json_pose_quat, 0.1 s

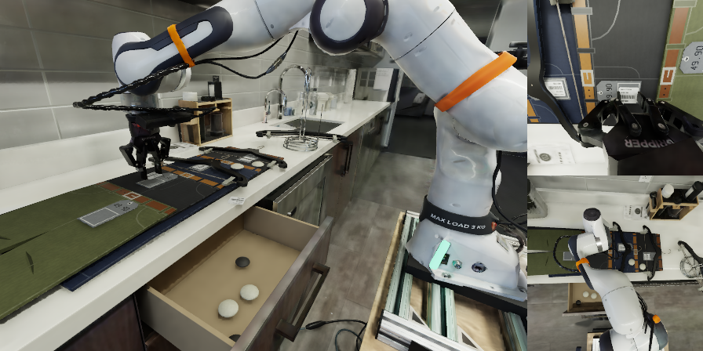R 709 261 249, -2 -1 -100, -1 100 -1, 42. Camera 80 649 523, 50 -78 -37, -83 -55 3
{"arm": {"position": [0.709, 0.261, 0.249], "rotation": [0.010, 0.007, -1.000, 0.004], "gripper": 0.042}}

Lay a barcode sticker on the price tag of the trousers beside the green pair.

{"arm": {"position": [0.708, 0.262, 0.236], "rotation": [0.003, 0.008, -1.000, 0.002], "gripper": 0.032}}
